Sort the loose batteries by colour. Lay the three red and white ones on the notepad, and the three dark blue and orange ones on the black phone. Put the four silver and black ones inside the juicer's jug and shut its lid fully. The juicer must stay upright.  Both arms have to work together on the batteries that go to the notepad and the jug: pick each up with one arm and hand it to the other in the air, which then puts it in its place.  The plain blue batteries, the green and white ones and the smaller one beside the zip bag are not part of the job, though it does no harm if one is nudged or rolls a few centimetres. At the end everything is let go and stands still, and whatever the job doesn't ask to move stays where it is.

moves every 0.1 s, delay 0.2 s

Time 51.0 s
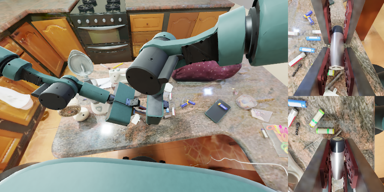C557 R507597296500600501492501400013e563489265 L502598296582557494492500400014e388509304 E505557

L501500500500500500494
R500500499500500500515
R501500500500500500515
R509499501500500500507 L493494501
R517499501 L486489501
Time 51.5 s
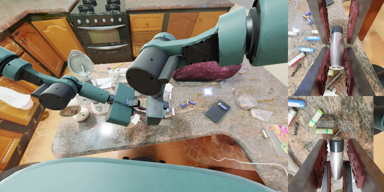C557 R507597295500600501492501400024e564489265 L502598296582557493492499400014e386510303 E505557

R530503507500495501492 L474480505500502503490
R541507512501489500492 L464472509500505505490
R546513516500484500500 L462473513503512511490
R525509510500490500500e523503513 L476485509502511510490
R527511511500489500500 L472484507502514515490e501501501
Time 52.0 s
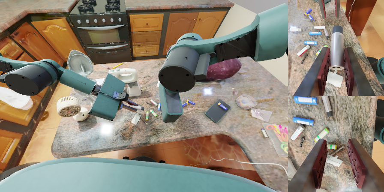C557 R522599299500600501505501400021e573487268 L489589298576564488484500401014e369516300 E505557

R525528510500485501500 L461477512506522521490e514484500
R517541507500490500500 L457474516508524522490
R507533501500495500500 L456478516511524521490
R502523499 L454481518513524520490
R500511500 L453483518515523519490
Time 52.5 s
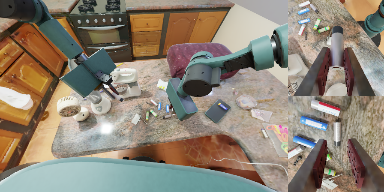C557 R534612304499600501525502403020e582491276 L469578306543587475450500414014e369516300 E505557

R500503500 L453485519517523518490
R500500499 L455487519517522515490
L457489519517520512490
L468492514510512507490
L479495509504504502490e488497491
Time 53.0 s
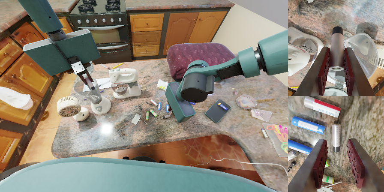C557 R534616304499600501526502404020e580493278 L444570316505600494417501444014e373506296 E505557

L490498504e493497494
L498499501
hold
hold
R502511501 L498509501
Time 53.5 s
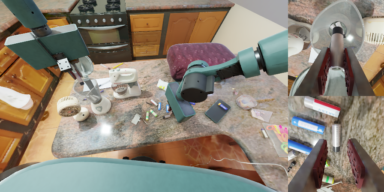C557 R534616303499600501526502404020e580494278 L436568320501600501413501451014e369506293 E505557

R504522501499500499500 L496518501
R503524500 L496533501
R501521500 L497545501
R501515500 L498540500
R500510500 L499532500499500501490e500508506
R499507500 L500521500e502503503
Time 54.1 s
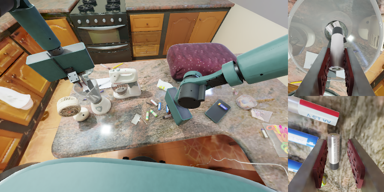C557 R535626303500600500526500404020e577498282 L435583320501600501413501451014e366511296 E505557

R500507500 L500514500
R500505500 L500507500500500500514
R500502500 L500503500500500500510
R500500500500500500487
R500499500500500500487
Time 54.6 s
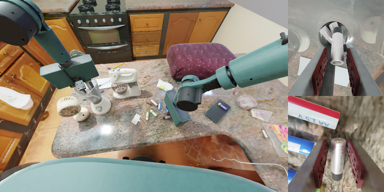C557 R535629303500600500526500404020e575500283 L434592320500600500413500451022e366513297 E505557

R500490500500500500494 L500490500
R500481500500500500494 L500481500
R492465498500505500494 L501465500
R485452496500510500490 L501451499
R471453491500513501490 L518461492497495497500
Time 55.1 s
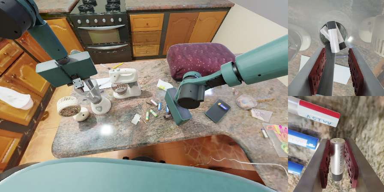C557 R535626303500600500527500404014e576499282 L434589320499600500413499451024e366512297 E505557

R460460487500515500490 L535475484493491495500e525478496
R454467485500515500490 L542495480486484490500e518491502
R454472485500514500490 L543511479482477486500
R465480488500509500490 L543516479482476483509
R477487493501504500490 L543516479484476481509
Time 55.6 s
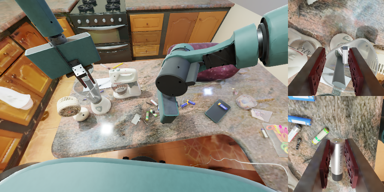C557 R516602298500600500498500400014e570490270 L449573313513598486424500435024e373504294 E505557

R489494496 L544515480485475479500
R497499499 L544515481487475478500
L543515482490476477500
L543516482492476476500
L541519485495480480500
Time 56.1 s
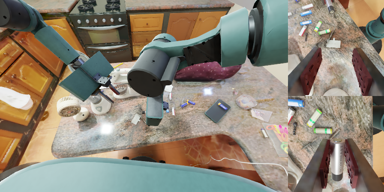C557 R507597294500600501492500400014e564489266 L474581302558578478464500407033e365514297 E505557

L541521489498484484500
L531518493499492491500
L520514498
L510507499
L502502499
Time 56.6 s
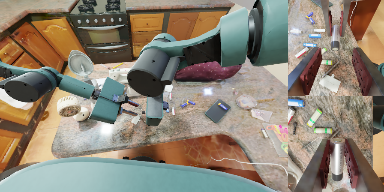C557 R507597294500600501492500400014e564489266 L492591295582557492491499400033e371512299 E505557

Le503496499
hold
hold
hold
hold
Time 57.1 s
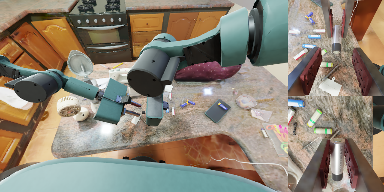C557 R507597294500600501492500400014e564489266 L494592296582557492491499400033e375511301 E505557

hold
L505504500
L510508500
L514511498501499501500e527493505
L517513498e532492505
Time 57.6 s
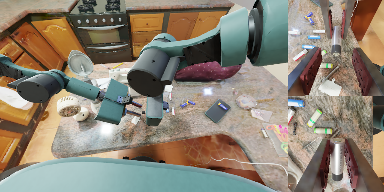C557 R507597294500600500492500400014e564489266 L495593295582557492491499400033e376511301 E505557

L513510498
L508506499
L504503500500500500475
L501502500499500500475
L500501500499500500489
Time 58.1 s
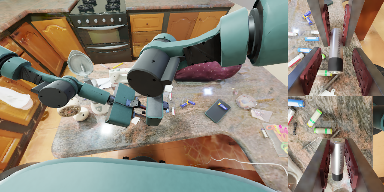C557 R507597294500600500492500400014e564489266 L502598295581558493492500400026e388509304 E505557

L500500500500500500494e503496498
L500500500500499500494e504496498
L500500499501500500494
R501500500500500500515
R501500499500500500515
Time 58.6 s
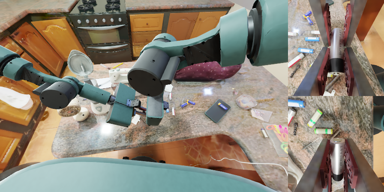C557 R507597295500600500492500400013e564489266 L503598295582557494493500400014e388509304 E505557

R510499501500500500508 L493494501
R519499503 L487489501
R534500511500495500500 L474480505500503502490
R546502519500491500500 L463472509501505505490
R550504526500487501500 L462473512503512512490
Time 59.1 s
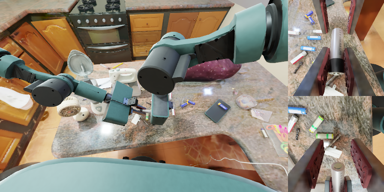C557 R513597296500600500493500400027e568488267 L498595295581558493491499400014e383510302 E505557

R528503516499491501500 L477484509502511511490
R529504517499491500500 L473482509502514514490
R545506525500483500500 L460477513506522520490
R552506529500482500500 L457474516509524521490
R551507528500482500500 L456478517511524521490
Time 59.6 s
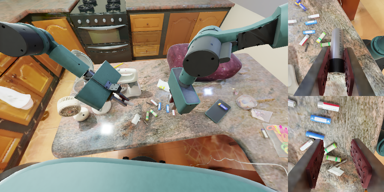C557 R535599307500600500517500401027e586488274 L479583302561576479468500405014e367515299 E505557

R552509528500482500500 L455481517513524520490e519483498
R539525521500487500500 L454483519515524519490e513484495
R524541513500492501500 L453486519517524518490
R511535505499496500500 L455488518517522514490
R503525501 L456489519517521512490
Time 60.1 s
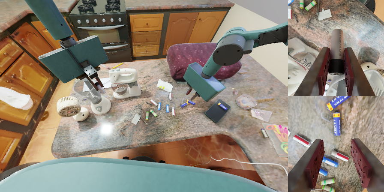C557 R558605321500600502544501410027e605495280 L456573310521596480431500428014e375508298 E505557

R499512499 L468492514510512507490
R500503499 L479494509504504502490
L491498503
Le500496496
Le502495497
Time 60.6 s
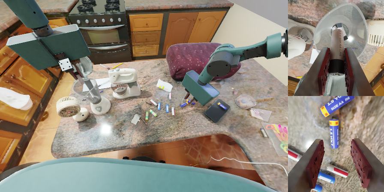C557 R561616322500600500547500412027e605500285 L437568319501600500413501450014e370505293 E505557

hold
hold
hold
R498511501501500501500 L500509500
R497522502 L500517500
R498524500 L499531500
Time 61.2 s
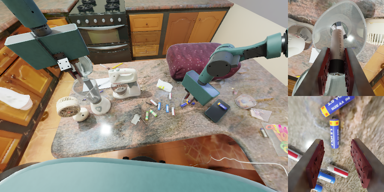C557 R560617322500600501547501412027e605501286 L436568319501600500413501450014e369504292 E505557

R499521500 L499542500
R500514500 L499537499
R500509500 L500528499499500501490e502505505
R500508500 L500520500e503502503
R500507500 L500513500
